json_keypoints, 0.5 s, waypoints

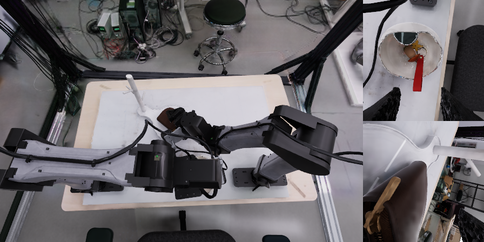R 235 16 70, 62 60 -51, 36 36 86, 77. L -16 -51 186, 2 -32 -95, -99 -10 1, 46. Camera -70 -19 737, 40 0 -92, -3 -100 -1
{"right": {"points": [160.2, -55.4, 130.9, 217.1, -1.3, 28.0, 252.1, 33.7, 111.7]}, "left": {"points": [-18.1, -12.8, 299.6, -48.2, -54.0, 186.1, 17.1, -47.4, 185.4]}}

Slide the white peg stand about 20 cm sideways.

{"right": {"points": [149.6, -65.1, 131.7, 206.2, -11.1, 28.4, 241.6, 24.1, 112.5]}, "left": {"points": [15.6, 46.5, 364.6, -10.9, -3.6, 253.1, 57.4, 12.6, 251.7]}}
